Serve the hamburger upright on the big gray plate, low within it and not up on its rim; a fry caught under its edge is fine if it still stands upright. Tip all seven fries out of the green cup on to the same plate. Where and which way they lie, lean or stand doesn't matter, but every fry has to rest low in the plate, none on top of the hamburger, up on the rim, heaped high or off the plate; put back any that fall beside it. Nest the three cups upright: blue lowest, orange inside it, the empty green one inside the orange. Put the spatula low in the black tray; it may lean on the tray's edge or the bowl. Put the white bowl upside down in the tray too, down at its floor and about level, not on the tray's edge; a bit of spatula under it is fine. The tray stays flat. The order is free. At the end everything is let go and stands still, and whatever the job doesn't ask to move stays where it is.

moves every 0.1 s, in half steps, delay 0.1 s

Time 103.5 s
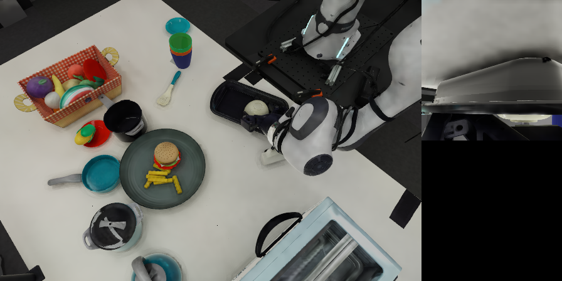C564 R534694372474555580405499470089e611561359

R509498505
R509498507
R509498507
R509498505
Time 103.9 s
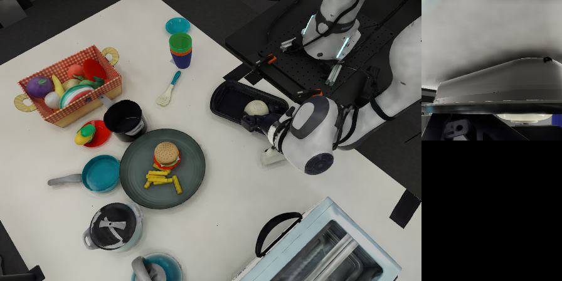C564 R534694372474556579405499469089e612561359

R509498505
R506498503
hold
hold
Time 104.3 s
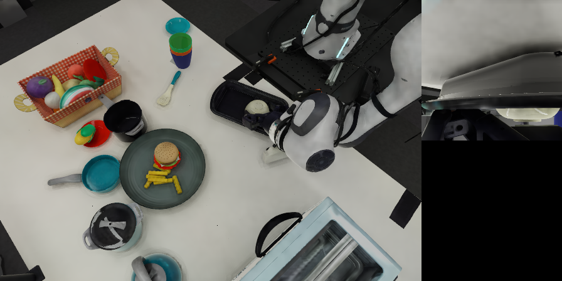C564 R535694373475556579405500470089e612559360

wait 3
R500488498
R500474498
R494446499501496492500
R485418504502490484500
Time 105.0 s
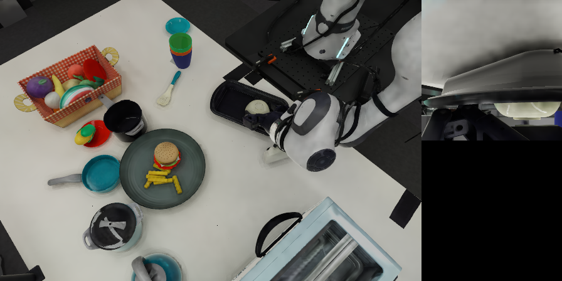C564 R535692372475558578405500469089e611557361

R452410518501472458500
R424414529502456434500
R397428540500444415495
R382444543497438407495
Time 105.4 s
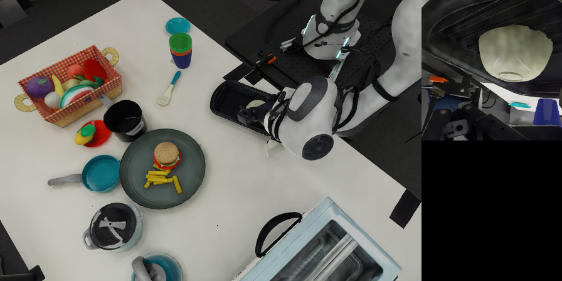C564 R526681375476562575416525452087e604547367

R368458541493434405485
R361468536493428407489
R356478529490424410477
R354486523490420414486
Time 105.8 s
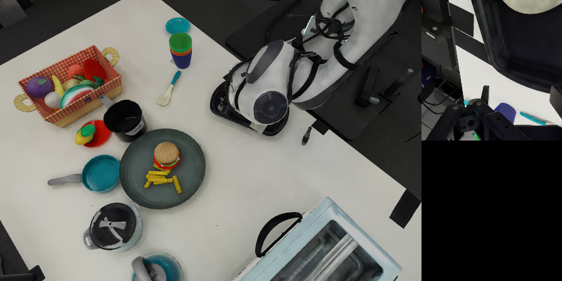C564 R509677381485573567451554431072e587539374

R355492513487416420477
R356494509487412424486
R364496506486408428484
R375500505486406430489
